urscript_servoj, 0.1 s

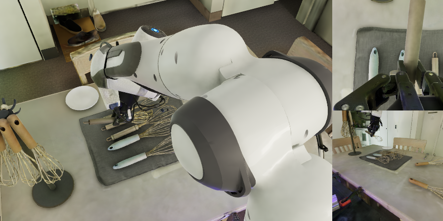R joints 10 10 -3 -124 34 136 69, 566 140 210, 5 40 -92, 100 3 7, 18. Camera -28 204 958, 59 -24 -77, -37 -93 0
servoj([0.1743, 0.1751, -0.0503, -2.1689, 0.5926, 2.3719, 1.1988])
rq_move(202)

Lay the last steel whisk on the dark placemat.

servoj([0.2151, 0.2133, -0.0776, -2.2062, 0.4312, 2.4707, 1.3213])
rq_move(254)
